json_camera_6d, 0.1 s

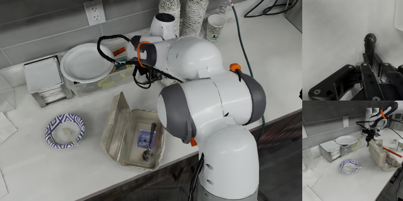R 0 -97 1107, -14 56 82, -36 -80 48, 14. Camera 907, 0 -52 -85
{"arm": {"position": [0.000, -0.097, 1.107], "rotation": [-0.921, 0.232, -0.311, -0.363, -0.799, 0.480], "gripper": 0.014}}

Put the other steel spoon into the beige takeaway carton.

{"arm": {"position": [0.005, -0.116, 1.109], "rotation": [-0.830, 0.387, -0.402, -0.545, -0.713, 0.441], "gripper": 0.000}}
